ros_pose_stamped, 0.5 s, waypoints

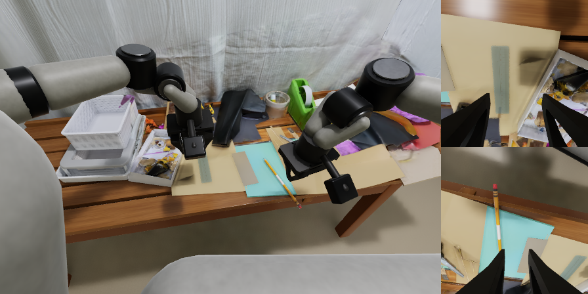R 364 -112 129, 11 5 -99, -39 92 1, 22. L 449 126 129, 0 0 -100, -19 98 0, 50. Base. Camera 65 59 527, 70 0 -72, -1 -100 0
right_pose: {position: {x: 0.3636, y: -0.1119, z: 0.1294}, orientation: {x: -0.200, y: 0.978, z: 0.015, w: 0.058}}
right_gripper: {position: 0.0224}
left_pose: {position: {x: 0.4491, y: 0.1258, z: 0.1293}, orientation: {x: 0.096, y: -0.995, z: -0.002, w: 0.000}}
left_gripper: {position: 0.0498}
base: {forward: 0.0000, left: 0.0000, turn_left: 0.000}

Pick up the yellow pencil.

right_pose: {position: {x: 0.3636, y: -0.1119, z: 0.1294}, orientation: {x: -0.200, y: 0.978, z: 0.016, w: 0.057}}
right_gripper: {position: 0.0221}
left_pose: {position: {x: 0.4492, y: 0.1258, z: 0.1295}, orientation: {x: 0.095, y: -0.995, z: -0.002, w: 0.000}}
left_gripper: {position: 0.0497}
base: {forward: 0.0130, left: 0.0021, turn_left: 0.000}
